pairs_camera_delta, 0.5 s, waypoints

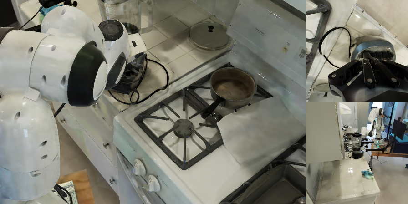R -105 -93 1358, 1 27 96, -94 -32 10, 0. Camera 1070, 0 -65 -76

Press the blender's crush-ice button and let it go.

position x=-3 y=-10 z=-29 rotation rx=+0.1 ry=-0.1 rz=+0.2
